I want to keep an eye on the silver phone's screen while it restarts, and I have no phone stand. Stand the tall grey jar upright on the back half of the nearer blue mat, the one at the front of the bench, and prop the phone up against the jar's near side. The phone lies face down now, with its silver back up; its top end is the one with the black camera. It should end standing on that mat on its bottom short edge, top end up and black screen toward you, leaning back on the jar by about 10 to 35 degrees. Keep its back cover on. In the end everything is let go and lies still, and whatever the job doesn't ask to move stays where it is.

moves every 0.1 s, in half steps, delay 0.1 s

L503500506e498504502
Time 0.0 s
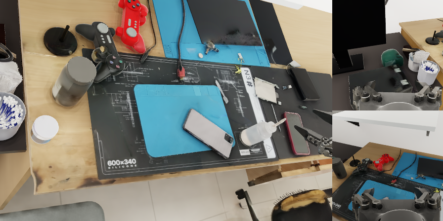C552 R648610325453558566581499559090e676575184 L461647284506557582600500493090e490603142

L518496524504504496500e489512511
L538490549511508493500e476526522
L554488569515510489500e465536535
L573484585517514487500e456544546
L588478596517518487500e445550560
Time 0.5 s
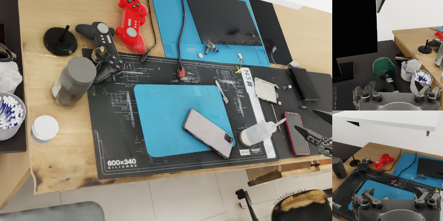C552 R648610325453558566581499559090e676575184 L470645294513550585599495488090e484608148

L602472599517522487500e436552573
L612468598517524487500e431548580
L619470590515524489500e428542588
L624474581511526493500e424532596
L623480567508528495500e421522600
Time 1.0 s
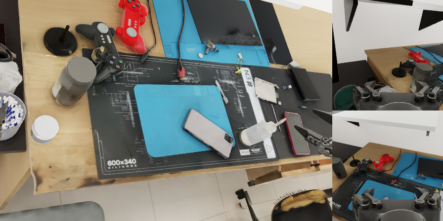C552 R648610325453558566581499559090e676575184 L497638318535536587594488468090e468619167

L612488554506526499500e423508598
L599502541504524504500e426496596
L584512529501522508500e430486592
L567524520497518510500e435478585
L547534512495514514500e441470575
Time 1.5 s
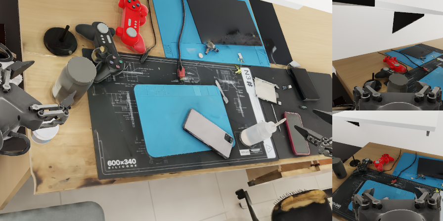C552 R648610325453558566581499559090e676575184 L523637330552534579585491448090e449619190

L530538507495512516500e446466566
L514540505495508516500e453464554
L500538504495504514500e462466543
L494534501495504512500e471470534
L492526501497502510500e478476522
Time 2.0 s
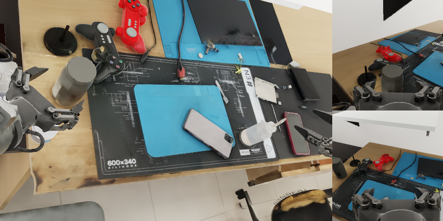C552 R648610325453558566581499559090e676575184 L528646331553544573582498442090e438612205

L494516501e487486513
L498506500e496494506
L498502502
hold
hold
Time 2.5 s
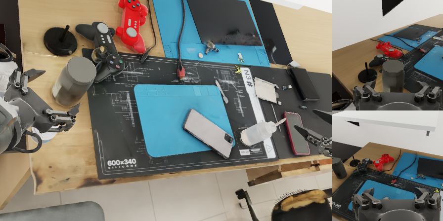C552 R648610325453558566581499559090e676575184 L527649331552546572581500442090e436610208

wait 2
L510512519
L523522538
L530528545
L530528545e521526554
L530530545e519520556
L530528547
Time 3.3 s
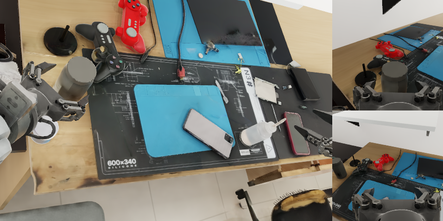C552 R648610325453558566581499559090e676575184 L533655340552546572581500442090e441616216

L518518528500500500460
L505508508500500500460
L500502500500500500460
L502500500500500500460
L502500500500500500460
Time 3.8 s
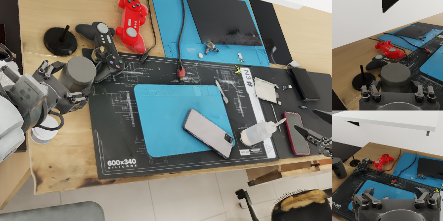C552 R648610325453558566581499559090e676575184 L536658345552546572581500442067e443619222

L502500500500500500460
L504474494
L507450491
L520418482e479476512
L528400474e476474518
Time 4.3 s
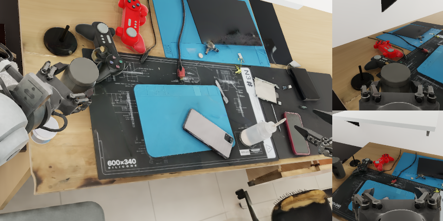C552 R648610325453558566581499559090e676575184 L537653343551548572582499442067e443618222

L526432478
L517470491
L500494500
L500492502
L500492502
L500492502
L500492502
L500494502
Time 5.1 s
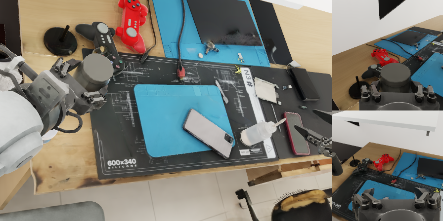C552 R648610325453558566581499559090e676575184 L541644340551546572581500442067e440615224

L500496502
L500496502
hold
hold
hold
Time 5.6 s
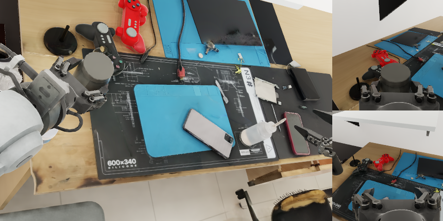C552 R648610325453558566581499559090e676575184 L541643340551546572581500442067e440615225

hold
L510502505498502498490e503502510
L539506515499502494490e513510533
L578514529497504490490e529516565
L613522536495508488490e544518594
L635526544495510490490e554510617
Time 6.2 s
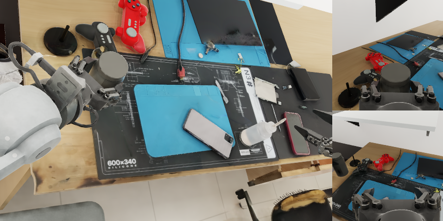C552 R648610325453558566581499559090e676575184 L552643344556544571580495440067e445617234

L649530541497510494490e565496634
L652534535498512500490e571480638
L640538530499512508490e575464635
L614540530503510514490e572452621
L586534529507508517490e564448600
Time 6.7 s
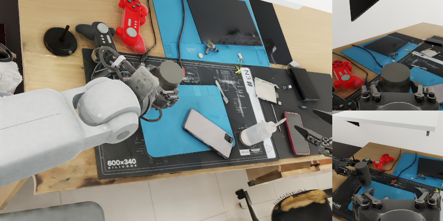C552 R648610325453558566581499559090e676575184 L589649353563543564574491433067e461614265

L554530527507504515490e550454573
L529520518505502510490e530470543
L507514509501502506490e513486517
L500508502
L498504500
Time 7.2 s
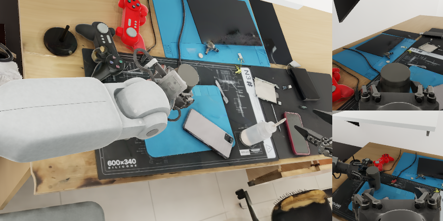C552 R648610325453558566581499559090e676575184 L599654357561546564572500431067e471606279

L500504500
hold
L500504500
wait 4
L500504500
L500510500
L500512500
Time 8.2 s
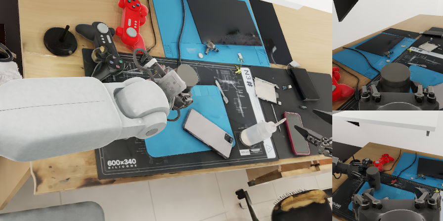C552 R648610325453558566581499559090e676575184 L599654358561546564572500431067e471606280

L500512498
L500512496
L500510496
L500510498
L502510498
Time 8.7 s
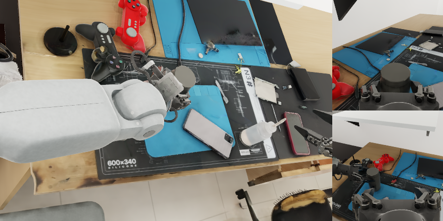C552 R648610325453558566581499559090e676575184 L599656358561546564572501431067e471606279

L500512498
L500516496
L498518496
L500500500500500500490
hold
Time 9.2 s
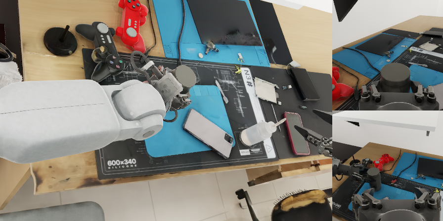C552 R648610325453558566581499559090e676575184 L599656358562545564572501431067e471606279

hold
hold
L500502500500500500523
L500502500500500500523
L500502500500500500520
L500502500500500500506
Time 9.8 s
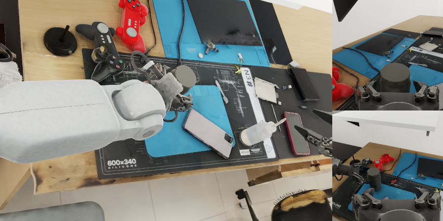C552 R648610325453558566581499559090e676575184 L599656358562545564572501431085e471606279

hold
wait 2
L474476474
L448450445
L439430435
L446424431
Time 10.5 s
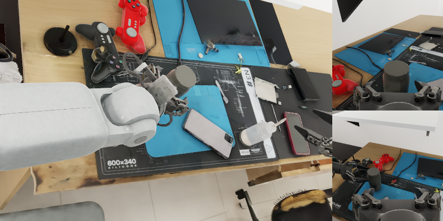C552 R648610325453558566581499559090e676575184 L592651352561546565572501431088e464605276

L471452459
L493480485
L500496498
hold
hold
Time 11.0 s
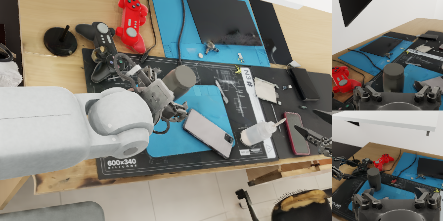C552 R648610325453558566581499559090e677575185 L587644345562545564572501430088e456602272

hold
R498506504498498500500e507498509
R489526517496492498500e524494530
R477556532491484493500e545490560
R464582543487476491500e562482592
R452602548483468487500e570476618
R446622544479464482500e567472638
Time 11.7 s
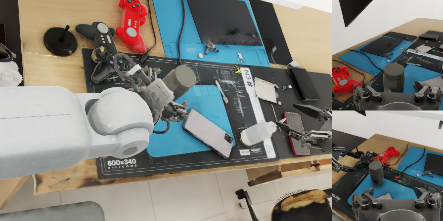C552 R643622332449565556573499568090e685573198 L587644345562545564572501430088e456602272

R443630537480462478500e558470649
R448630526480462476500e543468652
R456622516482464474500e528468645
R469606509486468477500e515472628
R480582502490474481500e505478601
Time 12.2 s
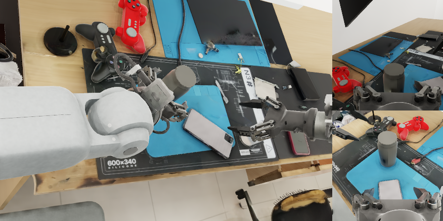C552 R633653339450582529549499587090e696566231 L587644345562545564572501430088e456602272

R490552501493484487500e501486564
R496522500497492494500e499494530
R500506502
hold
hold
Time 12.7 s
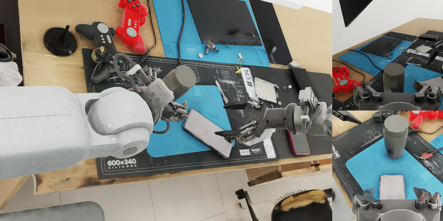C552 R631661339454586521540499592090e696563243 L587644345562545564572501430088e456602272

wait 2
R500532500e499494516
R500588498e496486544
R505606486496502500500e496484552
R508564481494502497500e497490530
R505520490
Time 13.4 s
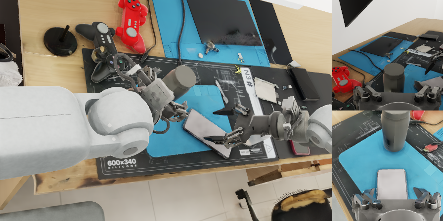C552 R631675339454586522541499591090e696562249 L587644345562545564572501430088e456602272

hold
hold
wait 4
R498504500
R498508500
R498510498
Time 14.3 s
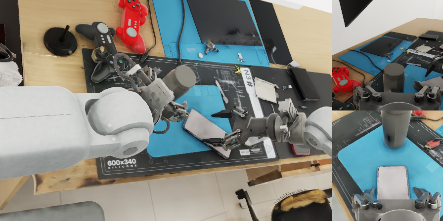C552 R631676339454586522541499591090e696561251 L587644345562545564572501430088e456602272

R502510496
R502512498
R502512498
R502514496
R504512498
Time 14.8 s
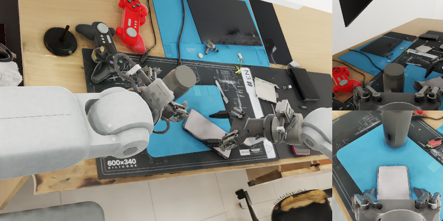C552 R631678339454586522541499591090e696561252 L587644345562545564572501430088e456602272

R504512496
R502512498
R502512496
R504510498
R504510498
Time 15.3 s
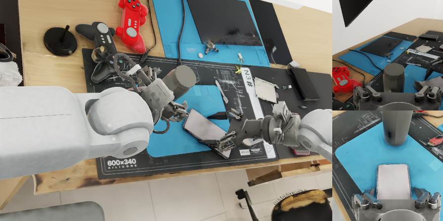C552 R631680339454586521541499591090e695560254 L587644345562545564572501430088e456602272

R502512498
R504516496
R507516493
R500500500500500500500
R500500500
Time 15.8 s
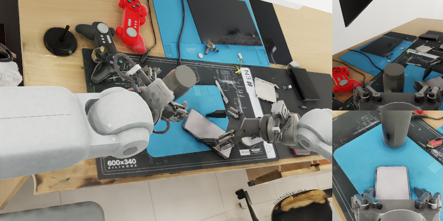C552 R630680340453586522541498591091e695560255 L587644345562545564572501430088e456602272

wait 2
R502500498
R502498498
R500498498500500500460
R500498498500500500460
R504502498500500500460
R506502499500500500460
R506502499500500498460
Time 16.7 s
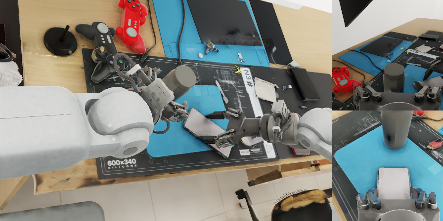C552 R629680340453585522540499592077e695560255 L587644345562545564572501430088e456602272

R504502498500500498460
R504472498
R504442500
R493418509
R489412513504500504490
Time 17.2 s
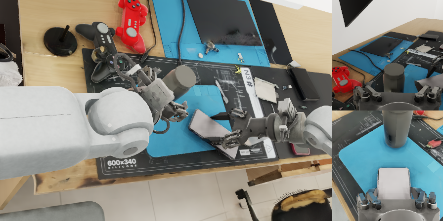C552 R631674339455587520540499592077e696561250 L587644345562545564572501430088e456602272

R491444509
R493474509
R494492503
R494492503
R494492503
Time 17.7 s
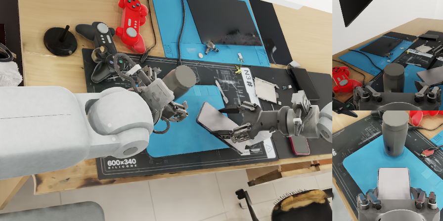C552 R630666340454586521541499591077e696562245 L587644345562545564572501430088e456602272

R494492503
R494494503
R496496502
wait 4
R489480491491510509490 L503486484514506501500
R478460480482518519490 L507470468530510503500
R476450480482520521490 L510470455534514505500
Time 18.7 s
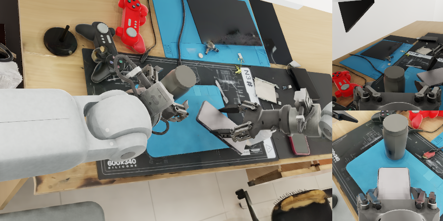C552 R628663338450584520544505589077e696563244 L587641344563540567570507429089e455601271

R477452482482522521490 L510472453534514505500
R476450480480522522490 L508470456534514505500
R478450480480520522490 L510472455534514505500
R477450482482520523490 L510470459534514503500
R476452480480522520490e500490476 L510472457534514505500
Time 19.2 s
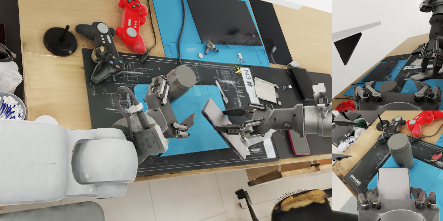C552 R621650333437576515556531576077e697564238 L589632334570520569561534428089e450599269

R476452478480522520490e500480478 L506474458534514505500
R478456474478520520490 L508472456534514505500
R480458470478520520490 L506474458534512505500
R482462470478520518490 L510470457534514503500
R483464466476520518490 L508472458534514505500
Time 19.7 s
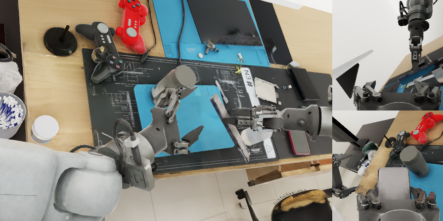C552 R613635328425564516560556558077e697558233 L591623324577501563551558437089e448596269

R481462466476520520490 L505472460534512505500
R481462468476520520490 L507472460534514505500
R481460468476520520490e492440481 L508474458534514505500
R481460468476520518490e488440481 L505472462536512505500
R481462468476520518490 L505474462534512505500
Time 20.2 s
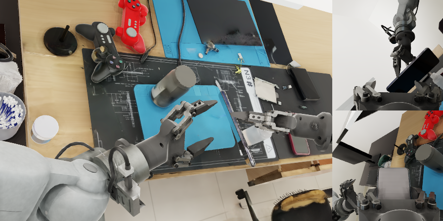C552 R606622322416551520554577534077e695545228 L593614313585485551542578454089e446592270

R478458470476520518490 L505474464534512505500
R478456470478520520490e482446474 L505474462534514505500
R476456470478520520490 L505474462536514505500
R477456468476520520490 L505472464536512505500
R476454470476520520490e472432478 L507474464534512505500
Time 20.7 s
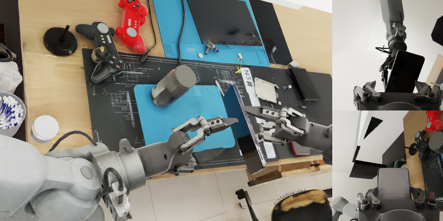C552 R599609316412538527542591508077e691533222 L594606303591474534535591478089e446586272

R476454470478520520490e465420483 L509472463536512505500
R488480477485510509490 L506484478520508504500
R499500488494502501490 L503498494
R504504498 L500504496
R502502498 L500504496
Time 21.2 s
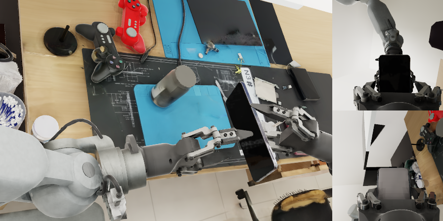C552 R595602312411532532531595494077e687522218 L595601298593471523531595493089e446582274

R504504498 L502504498
R504504500 L502502498
R502504500
hold
hold
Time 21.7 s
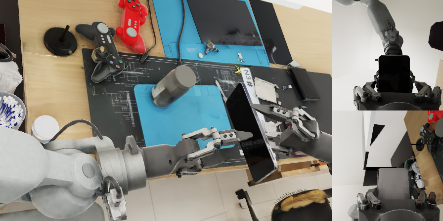C552 R595602312411532532531595494077e687522218 L596601297593471522531595493089e446582275

hold
L512494501
L522490500498500500500
L524486502
L514490499
L512492501
L512494503
